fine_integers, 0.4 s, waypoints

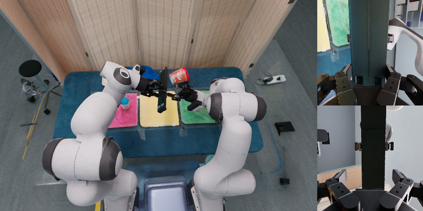R 495 -56 315, -3 87 49, 0 -49 87, 85. L 448 10 363, -4 -82 -57, -2 -57 82, 58. Camera -138 36 1228, 50 -1 -86, -1 -100 0
49457,-5602,31494,378,-15822,-27006,8484,44817,1049,36307,21776,-408,-290,5845

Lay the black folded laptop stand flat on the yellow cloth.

49268,-2728,33897,-34,-14636,-27782,8500,44358,695,36168,21733,-3,-83,1808
